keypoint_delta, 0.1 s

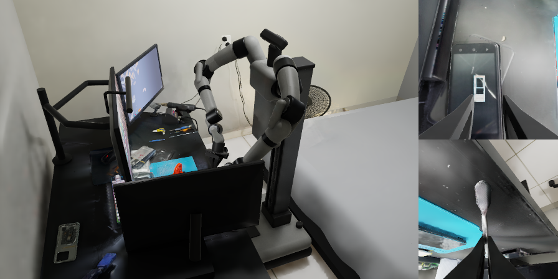R 21 1014 1230, -18 87 -45, 92 0 -38, 3. L -22 1003 972, -63 74 -23, -34 1 94, 29. Camera 1070, 0 56 83, 100 0 0

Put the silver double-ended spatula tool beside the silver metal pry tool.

R503494501503498497494498500 L500500500499500504502500496
